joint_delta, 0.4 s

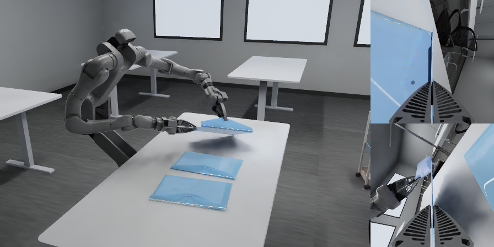R joints -83 -23 -32 -130 66 -6 -12, 387 109 126, 76 61 -23, 9 -45 -89, 5. L joints 57 73 4 -112 -166 19 32, 551 184 176, 58 -60 -55, 49 -28 83, 1. Camera 982 -1666 838, -32 88 -34, 94 34 0

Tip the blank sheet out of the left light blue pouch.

R497504508496530499495496 L505450463497520507549576
